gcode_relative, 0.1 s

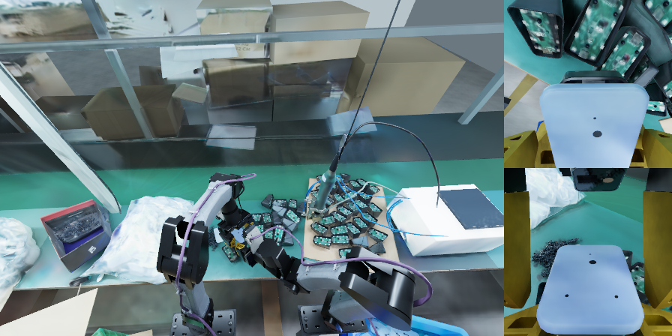R 234 70 104, 68 64 -36, 67 -74 -4, 38. L 243 79 125, -30 -22 -93, 67 -74 -4, 65. Camera -100 35 852, 68 -1 -73, -4 -100 -2

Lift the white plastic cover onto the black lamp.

T1 G91 G1 X0.1 Y0.3 Z0.5 A-0.1 B0.2 C0.0 S25.1
T2 G91 G1 X0.0 Y0.0 Z0.0 A0.0 B0.0 C0.0 S65.8
